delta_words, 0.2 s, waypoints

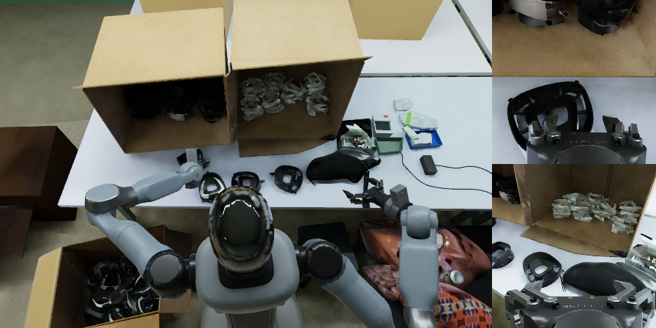R 394 1043 540, -38 57 73, 88 -3 48, 103. L -262 1268 798, -4 74 67, 100 0 6, 69. Camera 1303, -2 85 52, 100 2 0

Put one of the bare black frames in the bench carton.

L left 2 down 3 away 3 tipaway 0 close 1
